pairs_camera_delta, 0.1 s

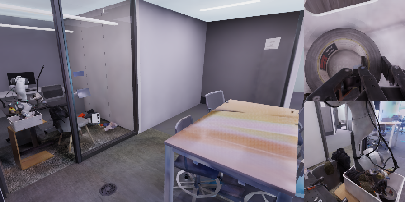R -2044 356 2558, -47 88 -7, -56 -24 79, 28. Camera 1122, 0 -96 -27

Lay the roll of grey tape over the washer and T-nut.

position x=+6 y=-32 z=-10 rotation rx=-0.2 ry=-0.2 rz=-0.3 grip=-28
